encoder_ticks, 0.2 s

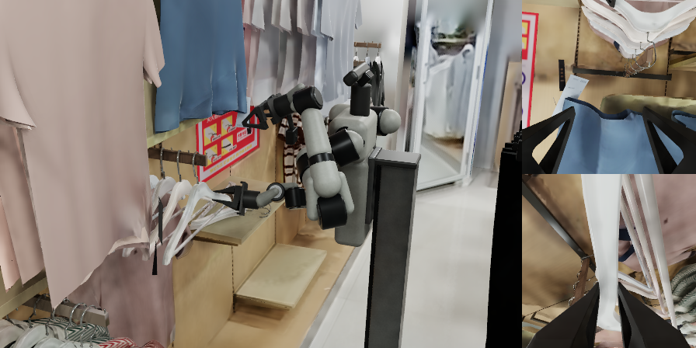R joints 7 -6 -80 -104 105 -66 -13, 374 215 257, 98 21 3, -7 47 -88, 22. L joints 27 70 125 -142 31 -60 -88, 246 222 521, 90 -2 -43, -1 100 -8, 89. Camera -392 1670 929, 37 -87 -34, -92 -39 0
2125,1975,1136,863,3245,1297,1902,22,2357,2840,3476,428,2401,1368,1042,89

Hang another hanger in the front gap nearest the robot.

2125,1977,1137,864,3247,1298,1904,0,2357,2840,3476,428,2401,1368,1042,89
